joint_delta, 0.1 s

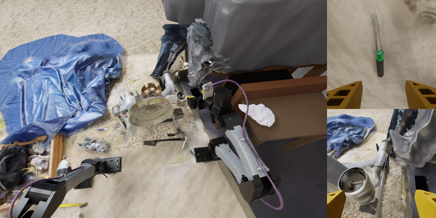R joints 9 37 35 -24 -15 -1, 255 -227 426, 82 39 -42, 38 -92 -10, 79. L joints 165 117 64 -37 -10 52, -332 371 159, -6 -16 -99, 92 38 -11, 47. Camera -173 -31 1107, 47 -3 -88, -11 -99 -2

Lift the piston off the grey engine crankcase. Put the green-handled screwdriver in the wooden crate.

R467482446586368442499 L535547488528484542501
